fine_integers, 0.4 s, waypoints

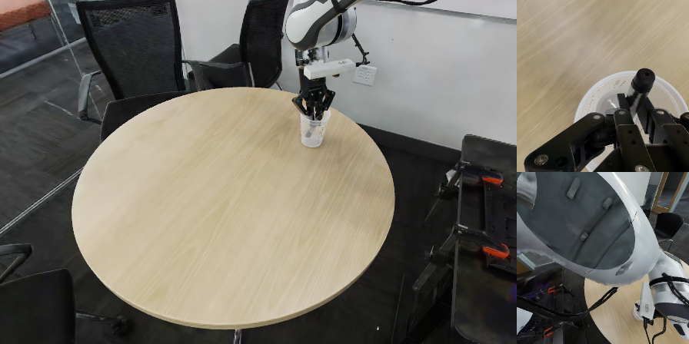R 593 -193 87, -27 26 -93, 69 72 0, 16. Camera 409 586 658, 31 -64 -71, -90 -43 -1
59296,-19317,8723,-10412,-25815,-2002,1592

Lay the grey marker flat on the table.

57795,-17995,19816,-10404,-25860,-1993,47
